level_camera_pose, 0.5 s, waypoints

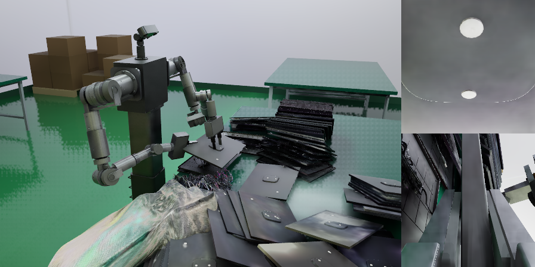R -34 758 1910, 79 11 61, 23 -96 -13, 10. L 98 769 1909, 16 98 -10, 46 1 89, 71. Camera 905, 0 34 94, 100 0 0
R491689728579511561523404487010 L524692727516598490546501589071

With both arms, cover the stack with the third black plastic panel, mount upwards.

R486696733575510565523404487006 L519700732516598491547500588056
